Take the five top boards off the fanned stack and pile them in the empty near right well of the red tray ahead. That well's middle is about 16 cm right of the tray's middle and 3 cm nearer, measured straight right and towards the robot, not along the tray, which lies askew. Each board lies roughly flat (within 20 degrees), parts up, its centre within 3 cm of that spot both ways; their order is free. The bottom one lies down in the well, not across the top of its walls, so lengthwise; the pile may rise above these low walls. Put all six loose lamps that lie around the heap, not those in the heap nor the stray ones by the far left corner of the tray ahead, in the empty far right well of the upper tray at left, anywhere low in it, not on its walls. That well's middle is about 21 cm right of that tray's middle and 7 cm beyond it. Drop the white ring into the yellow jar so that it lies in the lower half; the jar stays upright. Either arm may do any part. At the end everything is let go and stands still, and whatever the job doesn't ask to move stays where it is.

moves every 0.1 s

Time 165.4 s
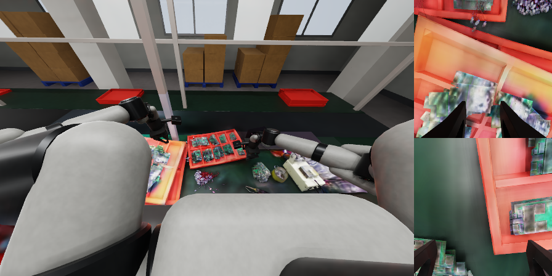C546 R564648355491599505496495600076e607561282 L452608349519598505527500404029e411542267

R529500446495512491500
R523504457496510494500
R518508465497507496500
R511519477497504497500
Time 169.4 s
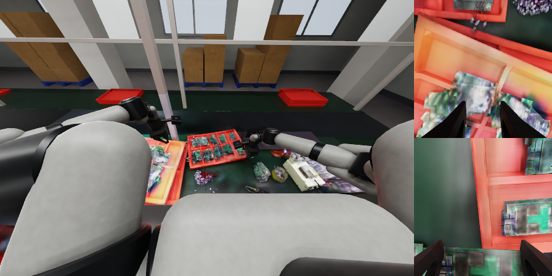C546 R562650363488599505486493599065e603563286 L452608349519598505527500404029e411542267

R474500544502494505500
R478502536502495504490
R486513519501497502490
R492521507500499501504
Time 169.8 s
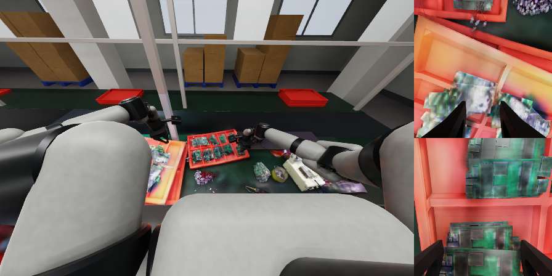C546 R555653376484598507481490598065e593568293 L452608349519598505527500404029e411542267

R495518502
R498516499500500500490
R498507501500500500514
R499501502500500500513
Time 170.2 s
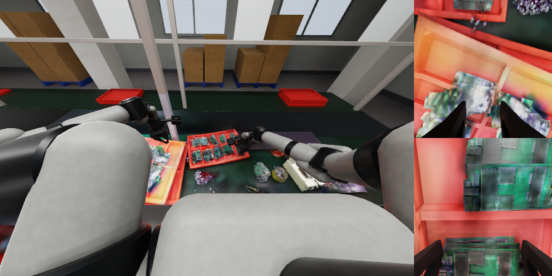C546 R555659376484599506481491598071e590571294 L452608349519598505527500404029e411542267

R499498502500500501509
R500498501
R500498501
hold
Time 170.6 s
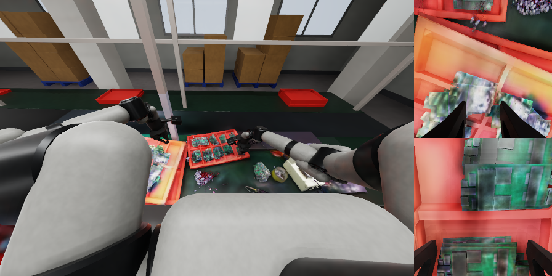C546 R555658376484598507481490598076e590570294 L452608349519598505527500404029e411542267

hold
R502481500
R503463499
R521464494500501497500
R540478487499503495500
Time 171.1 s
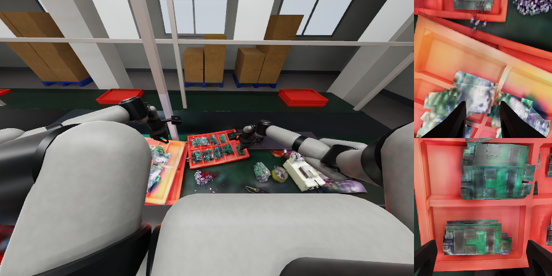C546 R556646376483598508481488597076e596565292 L452608349519598505527500404029e411542267

R556494476497505494460
R562500469496506493460
R562499470497506494460
R561498471497506494478
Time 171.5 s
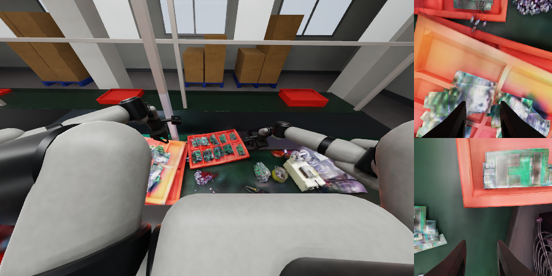C546 R579644367491599506488493599023e607558284 L452608349519598505527500404029e411542267

R561498471497505494494
R559497470497505494500
R556498470497505495500
R554498471497504495500
